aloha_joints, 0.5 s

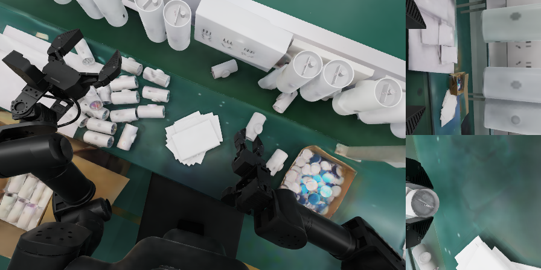R joints -14 -50 58 -143 93 1 93, 346 -112 72, 65 -4 -75, 28 94 19, 44. L joints 3 13 34 -144 7 62 -43, 485 342 264, 94 -25 -25, -26 -97 -2, 108. Camera 264 29 764, 7 2 -100, 23 -97 0
[0.046, 0.224, 0.594, -2.508, 0.129, 1.085, -0.748, 1.00, -0.247, -0.868, 1.004, -2.490, 1.615, 0.017, 1.615, 0.41]

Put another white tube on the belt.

[0.046, 0.224, 0.594, -2.508, 0.129, 1.085, -0.748, 1.00, -0.344, -0.814, 0.989, -2.394, 1.533, -0.063, 1.592, 0.00]
